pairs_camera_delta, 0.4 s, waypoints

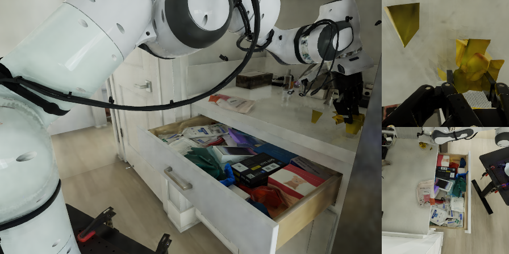R 502 -33 722, 38 84 39, 74 -53 42, 40. Camera 316, -3 -93 -38

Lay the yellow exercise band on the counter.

position x=+4 y=+4 z=+13 rotation rx=+2.5 ry=-0.5 rz=+0.0 grip=+30
